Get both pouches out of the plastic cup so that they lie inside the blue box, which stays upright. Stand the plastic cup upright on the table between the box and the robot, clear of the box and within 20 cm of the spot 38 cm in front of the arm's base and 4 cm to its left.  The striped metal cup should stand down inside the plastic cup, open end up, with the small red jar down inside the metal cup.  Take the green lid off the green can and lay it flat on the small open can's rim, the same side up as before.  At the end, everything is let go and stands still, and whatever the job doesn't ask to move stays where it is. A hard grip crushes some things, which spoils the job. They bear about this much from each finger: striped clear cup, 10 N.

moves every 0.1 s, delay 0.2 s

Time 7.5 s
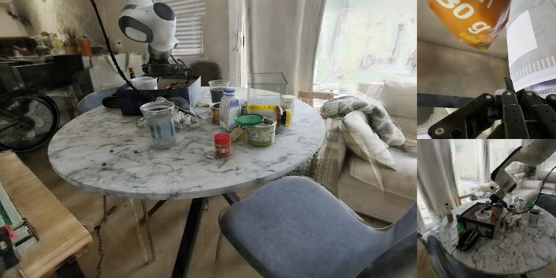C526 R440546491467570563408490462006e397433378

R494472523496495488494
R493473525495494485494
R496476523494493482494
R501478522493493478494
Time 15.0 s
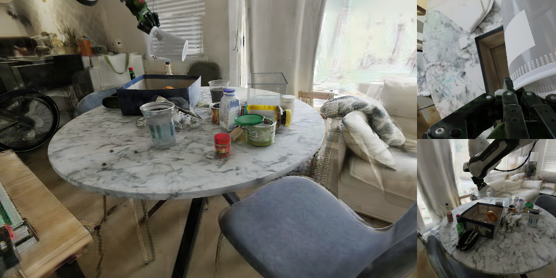C526 R451504495547587516461537415005e359426384

R465518459500502524495
R462519455501502525495
R465519460501501522495
R464517457501501523495
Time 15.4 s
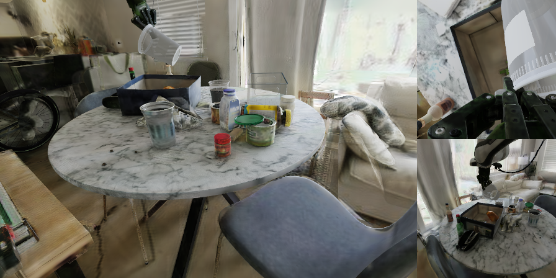C526 R447503485529594516453529417005e364420375

R462516454501502525495
R464516459501502522495
R464515457502502523495
R462515455502502524495
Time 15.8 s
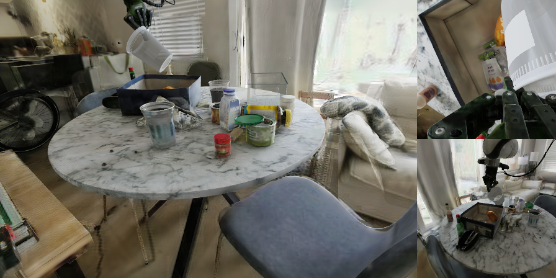C526 R441504474511598518448521417005e368415366

R464515460501502522495
R464515458502502523495
R462515457502502525495
R465515463502502522495
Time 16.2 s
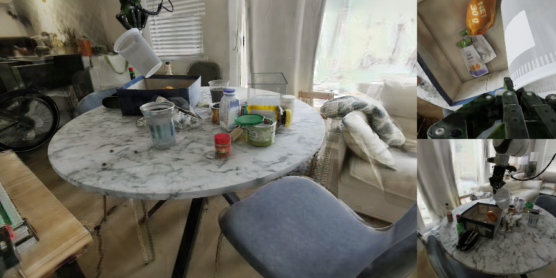C526 R436505463494598520444513418005e371411357

R467519462502502522495
R466524461503502523495
R469525465502502521495
R472532467503502521495
